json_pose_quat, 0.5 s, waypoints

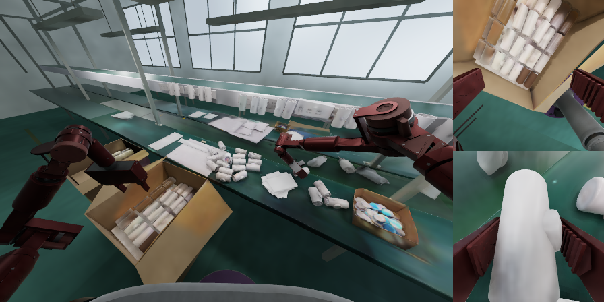R 667 -467 43, 16 -69 -71, -97 -23 1, 49. L 429 404 181, 12 -2 -99, 3 -100 3, 92. Base. Camera 95 -1 648, 79 1 -61, 2 -100 0
{"right": {"position": [0.667, -0.467, 0.043], "rotation": [0.238, 0.726, -0.572, 0.298], "gripper": 0.049}, "left": {"position": [0.429, 0.404, 0.181], "rotation": [0.013, 0.998, 0.017, 0.061], "gripper": 0.092}, "base": [0.000, 0.000, 0.000]}

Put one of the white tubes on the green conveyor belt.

{"right": {"position": [0.748, -0.433, 0.069], "rotation": [0.170, 0.831, -0.406, 0.341], "gripper": 0.032}, "left": {"rotation": [0.013, 0.998, 0.016, 0.061]}}
